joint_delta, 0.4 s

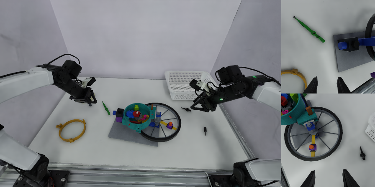R joints 15 71 63 -50 -27 -34, 273 -249 216, 33 56 -76, 84 -54 -4, 44. L joints -15 85 70 -52 19 -4, 314 257 173, 26 -40 -88, -31 -90 32, 25. Camera -174 11 666, 75 0 -66, 2 -100 2

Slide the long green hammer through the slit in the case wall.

R402391384548420444499 L457601583460424317499
